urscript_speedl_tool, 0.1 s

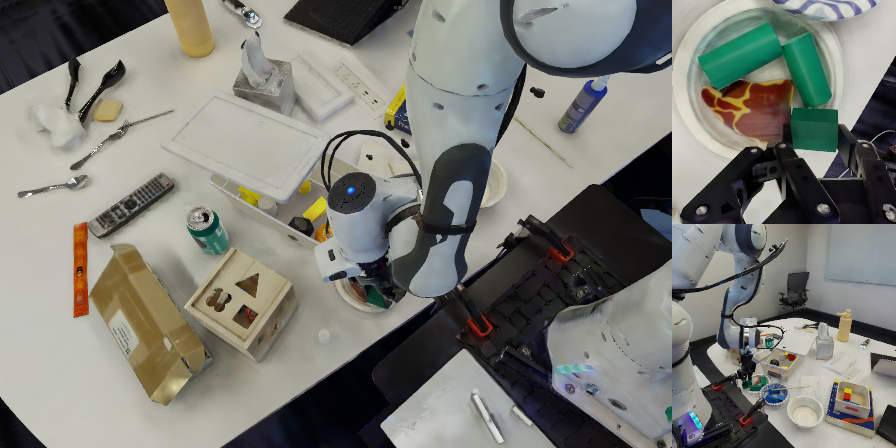R 86 852 272, 18 98 -11, 85 -21 -49, 43. Camera 896, 0 89 45, 100 0 0

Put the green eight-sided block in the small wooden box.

speedl(in_tool([0.004, 0.016, -0.057, 0.00, 0.00, 0.00]), a=5)
rq_move(249)
